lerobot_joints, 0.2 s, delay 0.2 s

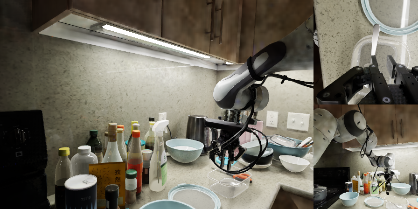R joints -10 29 0 -96 9 123 57, 656 -86 117, -3 12 -99, 94 34 1, 22. Camera 165 475 409, 89 -45 -9, -45 -89 3
{"j1.pos": -9.5, "j2.pos": 29.0, "j3.pos": -0.1, "j4.pos": -96.4, "j5.pos": 8.8, "j6.pos": 123.1, "j7.pos": 56.6, "grip.pos": 25}

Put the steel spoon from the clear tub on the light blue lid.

{"j1.pos": -10.9, "j2.pos": 34.8, "j3.pos": -0.3, "j4.pos": -96.0, "j5.pos": 9.3, "j6.pos": 128.8, "j7.pos": 58.1, "grip.pos": 40}
